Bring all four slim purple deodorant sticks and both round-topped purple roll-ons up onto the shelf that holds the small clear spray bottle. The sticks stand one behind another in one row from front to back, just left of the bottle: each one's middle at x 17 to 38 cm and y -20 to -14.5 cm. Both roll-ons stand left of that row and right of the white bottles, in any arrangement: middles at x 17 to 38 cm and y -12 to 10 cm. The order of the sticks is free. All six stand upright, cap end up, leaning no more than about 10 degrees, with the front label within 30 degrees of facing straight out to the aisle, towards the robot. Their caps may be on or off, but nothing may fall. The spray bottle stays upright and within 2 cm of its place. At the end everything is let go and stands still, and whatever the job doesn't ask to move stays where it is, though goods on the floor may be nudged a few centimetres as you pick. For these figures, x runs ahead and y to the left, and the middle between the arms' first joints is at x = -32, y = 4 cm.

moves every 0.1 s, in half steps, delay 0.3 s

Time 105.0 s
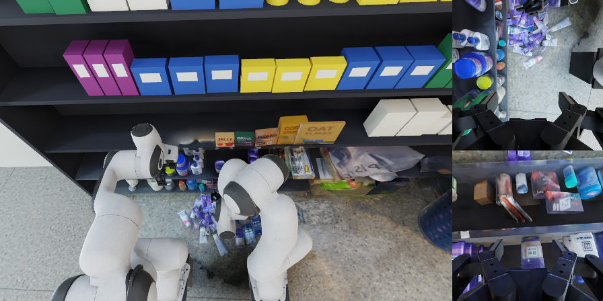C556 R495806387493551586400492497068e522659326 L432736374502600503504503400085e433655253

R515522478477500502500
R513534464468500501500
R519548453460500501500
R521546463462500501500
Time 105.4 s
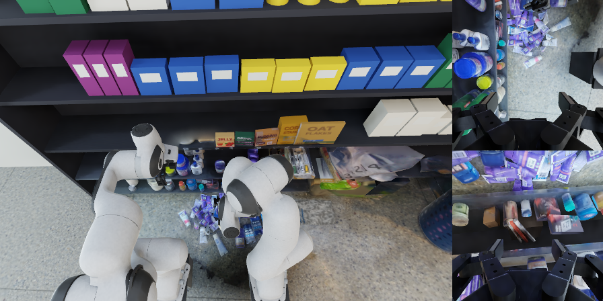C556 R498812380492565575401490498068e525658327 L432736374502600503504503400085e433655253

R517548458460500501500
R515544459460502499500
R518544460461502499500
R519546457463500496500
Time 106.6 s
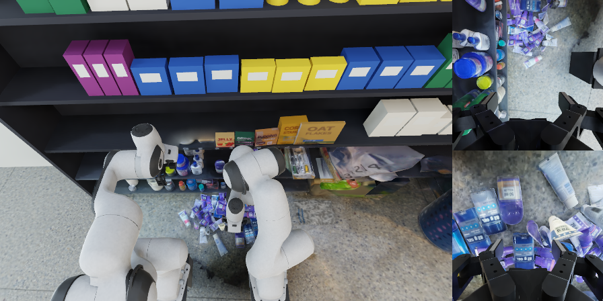C556 R511840350501600505400501506068e522677348 L432736374502600503504503400085e433655253

R506538475487498488500
R506528481490498491500
R512522487490500491500
R507520491491500493500
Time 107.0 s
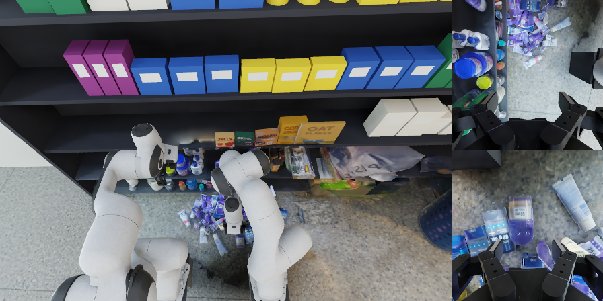C556 R514847343511599492401511504068e511686350 L432736374502600503504503400085e433655253

R499516492494498496500
R501514491496500495500
R506512492496500495500
R504512492496500495500
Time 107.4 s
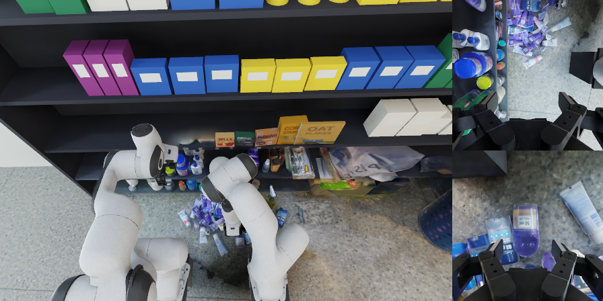C556 R516852340516598487401517502068e502693348 L432736374502600503504503400085e433655253

R499514492497500497500
R502510495
R502504499
Re496506499
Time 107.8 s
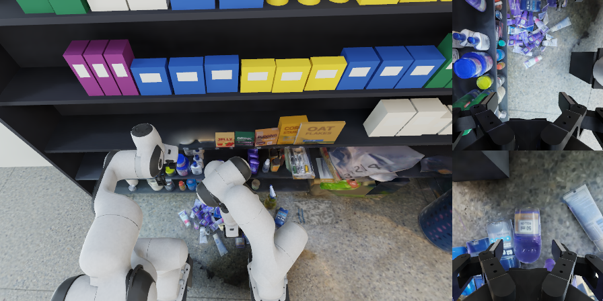C556 R516854339519597485402520502068e497697347 L432736374502600503504503400085e433655253

hold
hold
hold
hold
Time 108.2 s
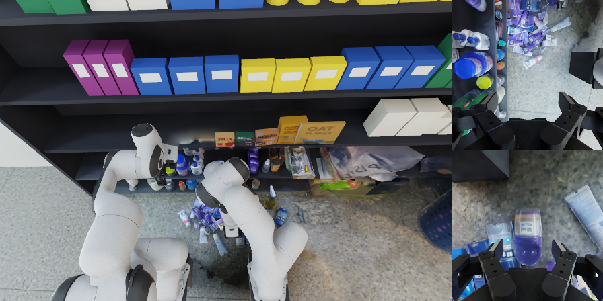C556 R517855338520597484402521502068e496698347 L432736374502600503504503400085e433655253

hold
hold
hold
R504530494e503526516
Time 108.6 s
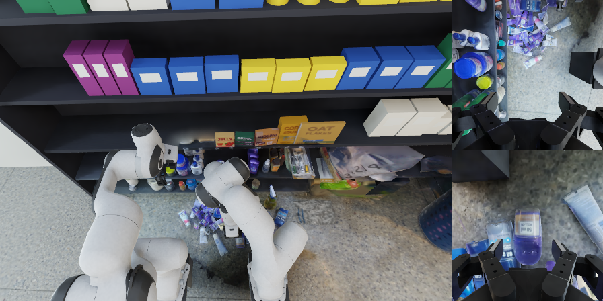C556 R517855338520597484402521502068e497699347 L432736374502600503504503400085e433655253

R511560490500498500500e514546535
R509560490
R507544495
R504530501
R503538497
R509542490
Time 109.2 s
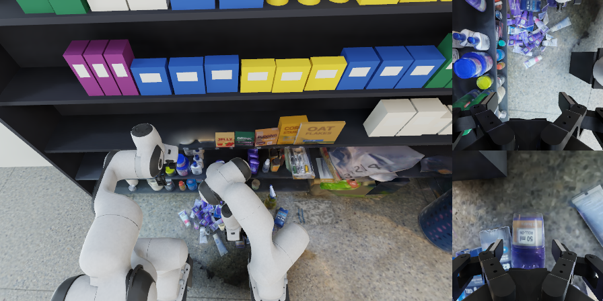C556 R519864336521596483402521501068e499707352 L432736374502600503504503400085e433655253

R504522499500498500460
R499506504500498500460
R497500503500500500460e510492505
R500500500500500500460e511494507
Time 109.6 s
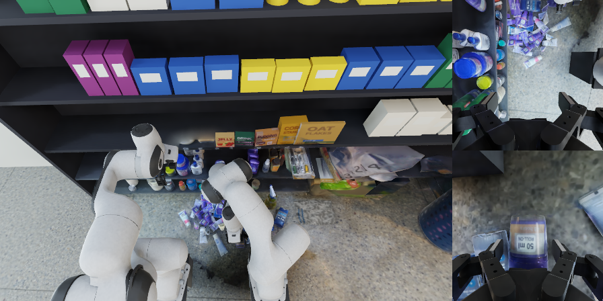C556 R520870335521596484402521501066e500712355 L432736374502600503504503400085e433655253

R504500501500500500460
R504500501500500500460
R496502501502500499460
hold
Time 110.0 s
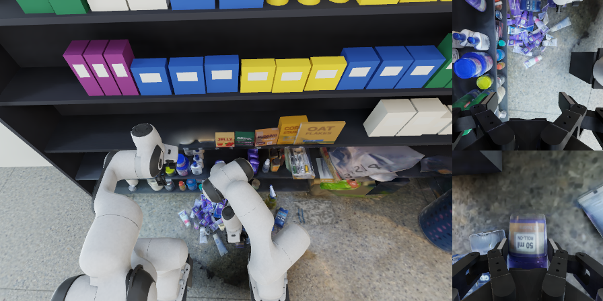C556 R520871335521596484402521500052e501711356 L432736374502600503504503400085e433655253

R504500499
hold
hold
R503456501
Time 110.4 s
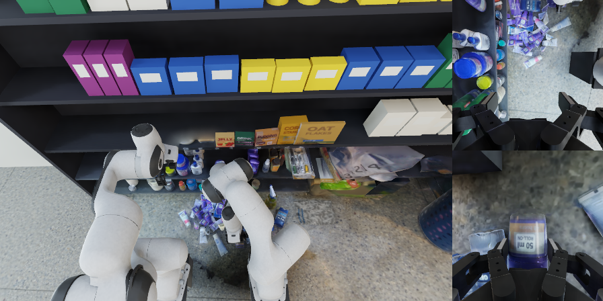C556 R519871335521597485402521500052e501711355 L432736374502600503504503400085e433655253

R503410501
R498376501
R496378501
R499436498
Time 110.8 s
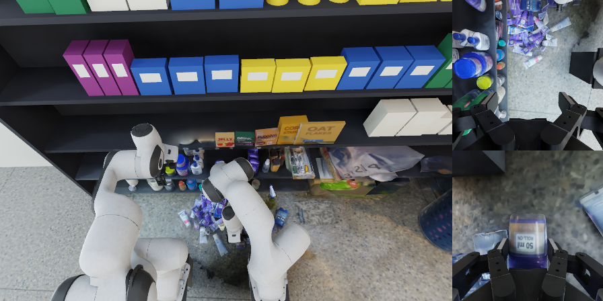C556 R520866335521596484402521500052e501708354 L432736374502600503504503400085e433655253

R502480499
R502508499
hold
R494498502
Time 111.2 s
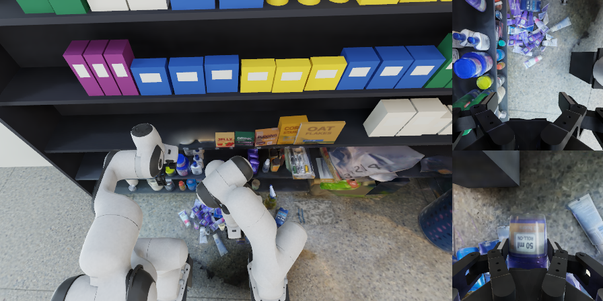C556 R520848336521597485402521500052e498691344 L432736374502600503504503400085e433655253

R496496499
hold
hold
hold
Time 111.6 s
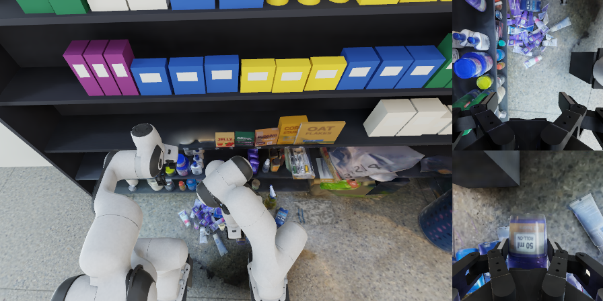C556 R520848336521597485402521500052e498691344 L432736374502600503504503400085e433655253

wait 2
R498474507514498504490
R498448513530496508490
R500434517540496511490
R507444519537496510490
R501462527535496509490
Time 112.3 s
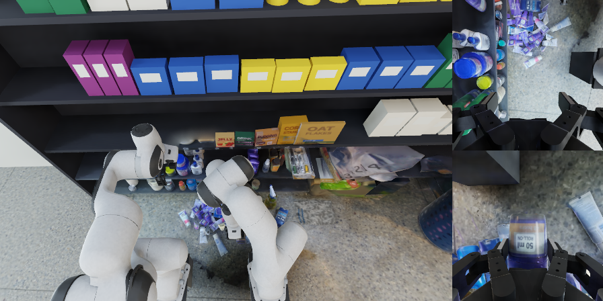C556 R519846337520598491402520500052e501687343 L432736374502600503504503400085e433655253

R491464529537496508490
R492460530537496508490
R497460535537498508490
R495462540537498508490
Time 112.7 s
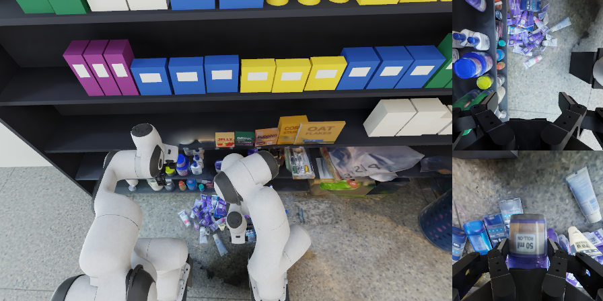C556 R520836341514598515401514502052e516670338 L432736374502600503504503400085e433655253

R495462540539498508490
R494460542538498506490
R491458548538498506490
R490454561537502502490
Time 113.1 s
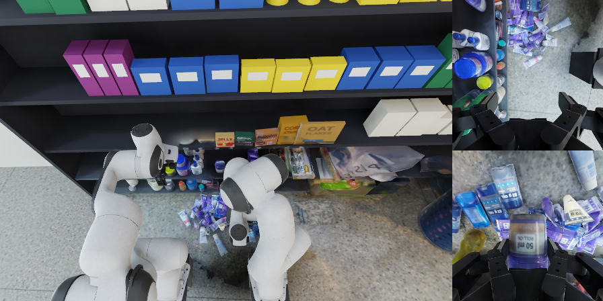C556 R518826350507590544400506503052e521660328 L432736374502600503504503400085e433655253

R490450567538504499490
R485444579537506496490
R486440586535506492490
R485440590535508492490
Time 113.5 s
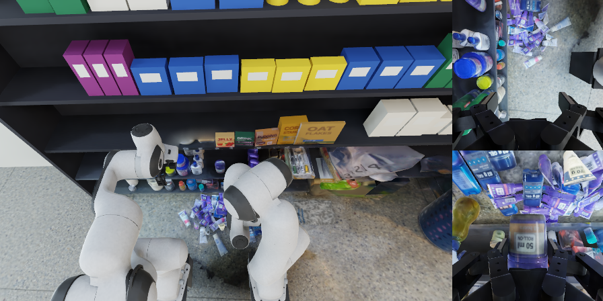C556 R516817362504574567400502504052e523656321 L432736374502600503504503400085e433655253

R485444590538508493490
R490456575534506494490
R493466566531504498490
R498478547523504498490
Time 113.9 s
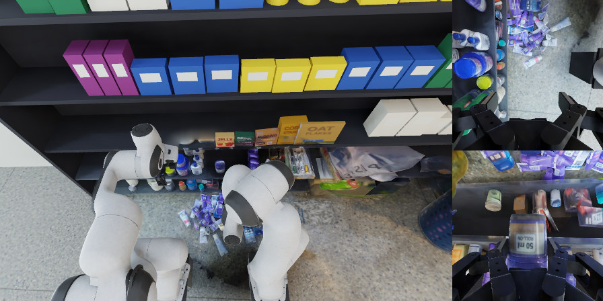C556 R513805380510554584400504509052e523655318 L432736374502600503504503400085e433655253

R501482551523502500490
R502482561526502501490
R503482563526502501490
R505504562515502499490
